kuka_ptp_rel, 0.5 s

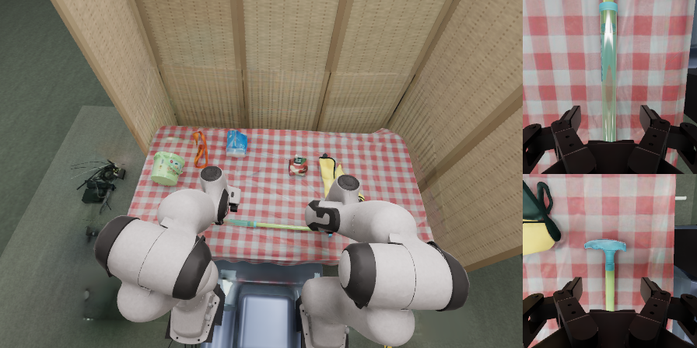R joints 4 -16 -6 -169 -4 153 47, 325 -256 117, -1 0 -100, -100 1 1, 68. L joints 18 -16 -35 -168 -20 153 48, 327 184 115, 0 0 -100, -100 0 0, 68. Camera -136 -10 1214, 52 4 -85, 8 -100 1

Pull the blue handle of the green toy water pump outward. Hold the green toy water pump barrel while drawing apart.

R: PTP_REL {A1 0.04, A2 0.19, A3 0.06, A4 0.18, A5 0.03, A6 -0.08, A7 0.12}
L: PTP_REL {A1 -0.13, A2 -0.03, A3 0.01, A4 0.00, A5 -0.17, A6 0.22, A7 0.04}
L: GRIP(68.0)
